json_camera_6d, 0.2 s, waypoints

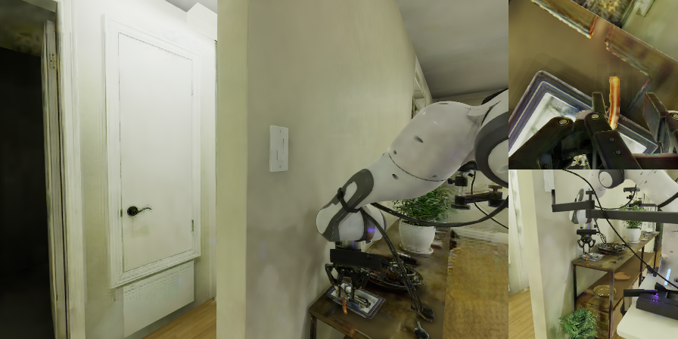R 305 414 699, -1 100 6, -96 -2 28, 36. Camera 531, 1 -100 -5
{"arm": {"position": [0.305, 0.414, 0.699], "rotation": [-0.282, 0.051, -0.958, -0.960, -0.022, 0.281], "gripper": 0.036}}

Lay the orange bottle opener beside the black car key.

{"arm": {"position": [0.304, 0.426, 0.699], "rotation": [-0.265, 0.052, -0.963, -0.964, -0.022, 0.264], "gripper": 0.030}}
